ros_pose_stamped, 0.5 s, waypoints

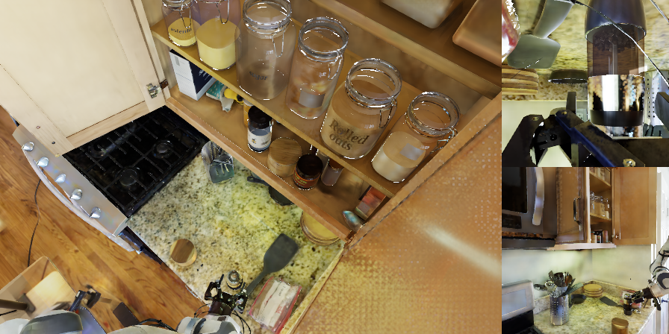R 566 -217 104, 82 35 -46, -40 92 0, 78. Camera 463 -385 1361, 34 31 -89, 68 -73 1
pose: {position: {x: 0.5661, y: -0.2165, z: 0.1036}, orientation: {x: -0.173, y: 0.836, z: 0.105, w: 0.511}}
gripper: {position: 0.0779}

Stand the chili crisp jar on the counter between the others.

pose: {position: {x: 0.5716, y: -0.2159, z: 0.1084}, orientation: {x: -0.175, y: 0.830, z: 0.109, w: 0.518}}
gripper: {position: 0.0784}
